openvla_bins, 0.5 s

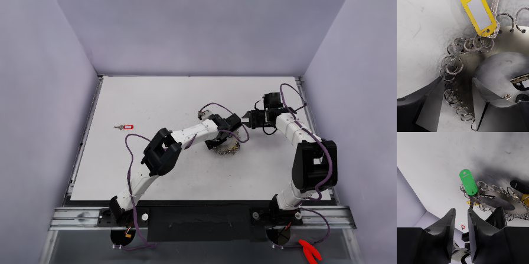R 212 -53 1013, -22 2 98, 3 100 -1, 20. L 68 50 1062, -19 6 98, 86 -46 19, 40. Camera 964, 0 -51 -86

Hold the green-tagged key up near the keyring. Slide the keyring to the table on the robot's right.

182 117 122 126 129 126 54 150 120 131 138 142 159 0
